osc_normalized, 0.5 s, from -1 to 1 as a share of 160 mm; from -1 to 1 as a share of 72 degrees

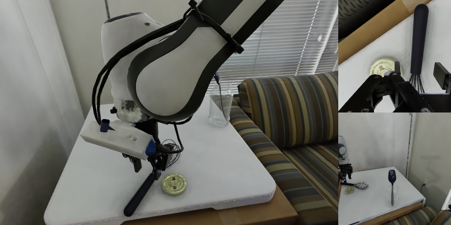R 619 283 71, -3 -2 -100, 93 36 -3, 54. Camera 323 462 433, 66 -57 -50, -67 -75 -3

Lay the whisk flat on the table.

[-0.005, 0.008, -0.202, 0.001, -0.002, -0.004, -0.21]
